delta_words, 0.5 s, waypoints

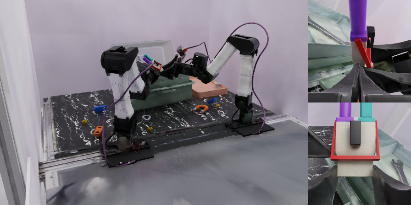R 40 358 1362, -98 -19 10, 15 -24 96, 49. L 3 353 1316, 13 -23 96, 68 -69 -26, 0. Camera 583, 0 37 93, 100 0 0

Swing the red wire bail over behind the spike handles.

R right 0 close 43 L up 1 away 8 tipnear 1
